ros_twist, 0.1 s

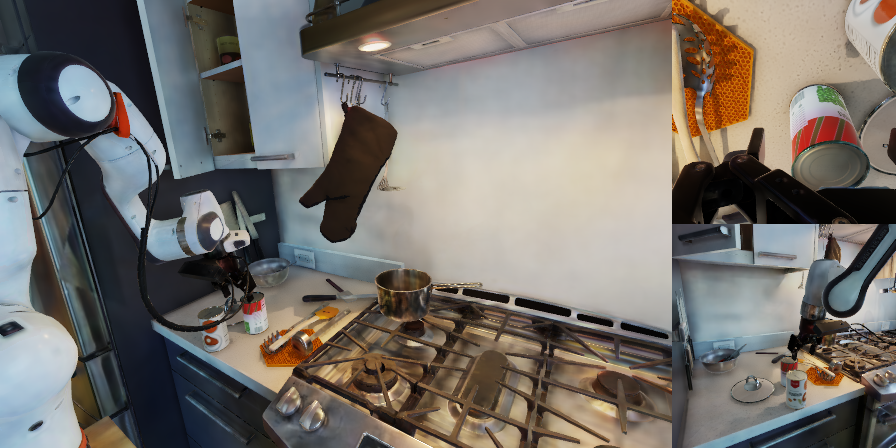R 496 228 142, 24 4 -97, -18 98 -1, 88. Camera -9 -575 573, 75 61 -25, 61 -79 -9

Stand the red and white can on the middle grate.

twist: {linear: {x: 0.014, y: 0.009, z: -0.016}, angular: {x: 0.00, y: 0.00, z: 0.00}}
gripper: {position: 0.088}
